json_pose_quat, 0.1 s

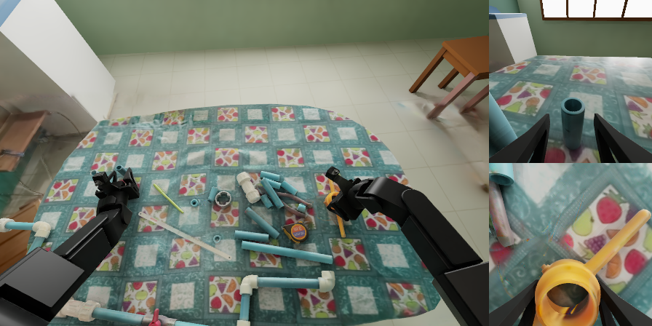R 450 -240 16, 24 24 -94, 71 -70 1, 58. L 550 437 37, 96 22 -17, 22 -97 0, 46. Base. Camera 219 21 654, 50 2 -86, 0 -100 -3
{"right": {"position": [0.450, -0.240, 0.016], "rotation": [0.063, -0.909, -0.379, -0.159], "gripper": 0.058}, "left": {"position": [0.550, 0.437, 0.037], "rotation": [0.071, -0.759, -0.087, -0.642], "gripper": 0.046}, "base": [0.000, 0.000, 0.000]}

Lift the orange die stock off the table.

{"right": {"position": [0.449, -0.241, 0.018], "rotation": [0.062, -0.910, -0.379, -0.154], "gripper": 0.017}, "left": {"position": [0.550, 0.436, 0.038], "rotation": [0.070, -0.757, -0.086, -0.644], "gripper": 0.047}}
